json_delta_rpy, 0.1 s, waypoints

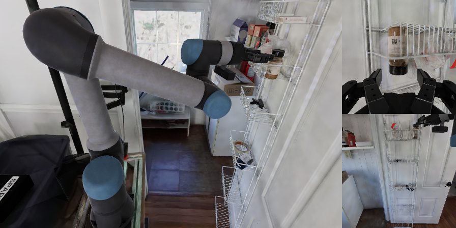R 551 240 522, 97 22 -9, -22 98 0, 61. Camera 167 -381 672, 8 85 -53, 100 -8 2

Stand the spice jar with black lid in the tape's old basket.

{"arm": {"position": {"x": 49.0, "y": 10.0, "z": -4.0}, "rotation": {"roll": 0.4, "pitch": -1.6, "yaw": 0.8}}}
